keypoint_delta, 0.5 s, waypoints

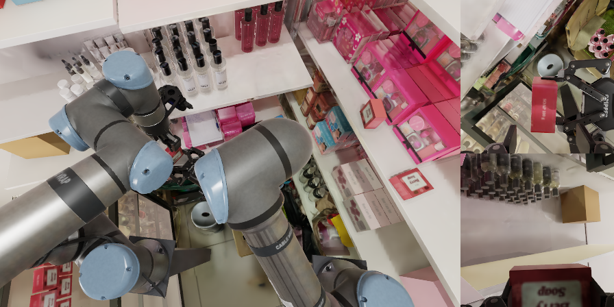R -241 695 305, -81 16 56, -57 -4 -82, 69. L -233 579 302, -11 99 3, 82 11 -57, 62. Camera 937, -4 91 41, 100 5 0

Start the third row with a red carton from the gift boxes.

R500498500478498468524502534 L494577504503500496497500502
